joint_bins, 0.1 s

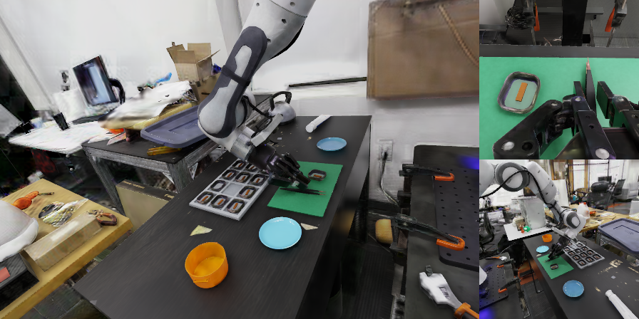R joints -7 53 8 -89 -7 89 2, 440 -8 33, -80 -3 -59, -3 100 -1, 21. Camera 225 530 450, 54 -70 -47, -84 -50 -22

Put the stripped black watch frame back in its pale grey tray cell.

127 110 131 103 113 154 116 176
